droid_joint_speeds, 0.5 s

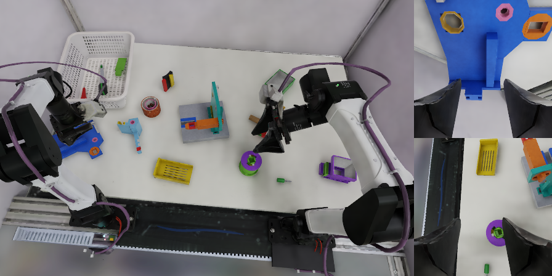R joints 11 80 73 -78 -62 -70, 199 -132 224, -12 87 -47, 98 1 -22, 57. L joints 25 96 67 -60 -3 79, 244 470 71, 2 5 -100, -80 -60 -4, 57. Camera -122 -14 829, 46 2 -89, 7 -100 1

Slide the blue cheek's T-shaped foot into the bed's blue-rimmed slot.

[0.00, 0.00, 0.00, 0.00, 0.00, 0.00, 0.34, 0.01, 0.00, 0.01, 0.00, 0.00, 0.00, 0.33]
